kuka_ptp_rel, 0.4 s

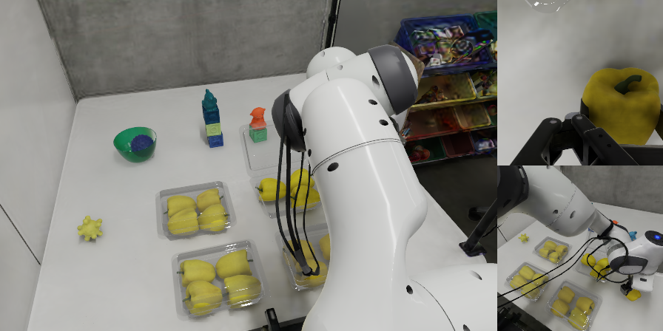R joints 0 63 -36 -92 51 138 66, 566 -345 55, 1 0 -100, 81 -58 1, 62. Camera -112 214 860, 73 -19 -66, -26 -97 0

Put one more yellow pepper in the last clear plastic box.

PTP_REL {A1 5.37, A2 -4.99, A3 -0.07, A4 -5.50, A5 -1.86, A6 1.44, A7 -2.77}
GRIP(34.6)
